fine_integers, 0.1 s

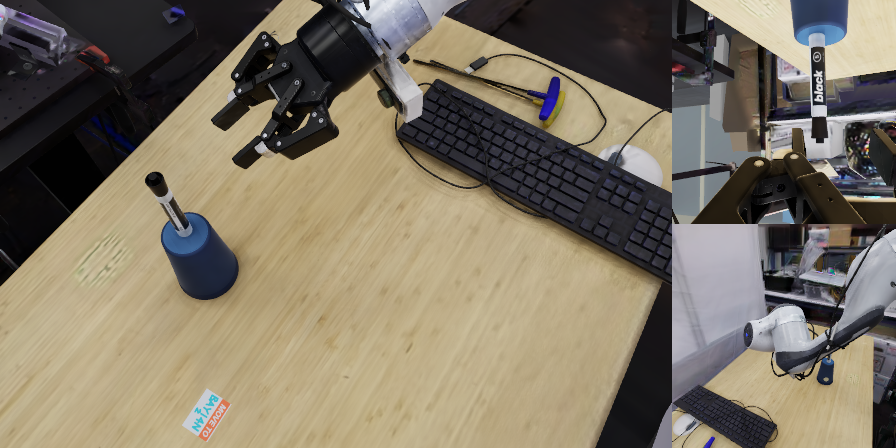R 520 103 246, -30 -83 -47, 94 -35 2, 50. Camera 819 -70 696, -31 33 -89, 75 66 -1
51978,10332,24566,18756,12890,-11145,5033

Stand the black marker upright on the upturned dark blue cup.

52063,10142,24554,18517,12899,-11538,4962
